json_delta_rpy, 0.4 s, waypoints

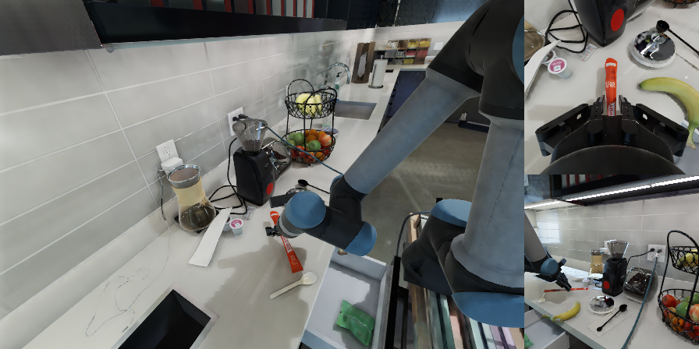R 425 93 65, 37 -41 -84, -75 -66 -1, 28. Camera 228 529 607, 43 -72 -55, -88 -47 -7

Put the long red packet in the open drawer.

{"arm": {"position": {"x": -161.0, "y": 20.3, "z": 26.5}, "rotation": {"roll": 3.2, "pitch": -5.0, "yaw": -29.4}, "grip": 0.11}}
